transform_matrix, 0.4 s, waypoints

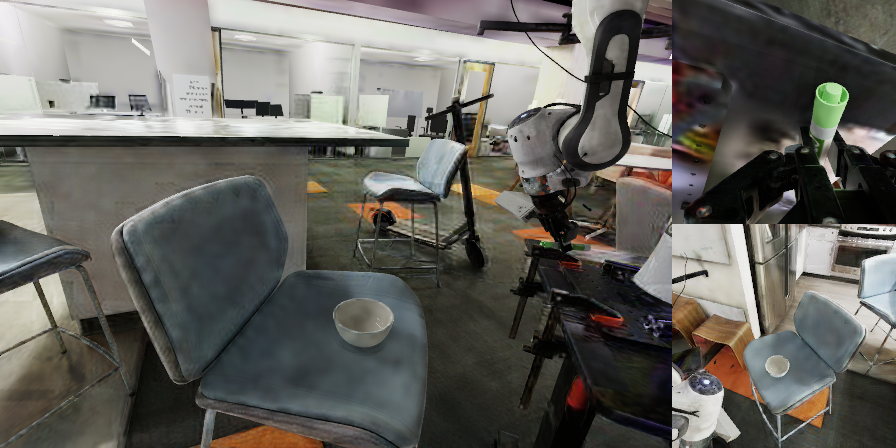R 122 -234 182, -47 -18 -87, 35 -94 0, 17. Camera 400 668 485, 32 -88 -34, -93 -36 5
matrix: 0.814 0.346 -0.467 0.122 0.298 -0.938 -0.177 -0.234 -0.499 0.005 -0.866 0.182; gripper: 0.017

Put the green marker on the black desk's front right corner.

matrix: 0.813 0.347 -0.468 0.121 0.299 -0.938 -0.176 -0.235 -0.500 0.003 -0.866 0.182; gripper: 0.004
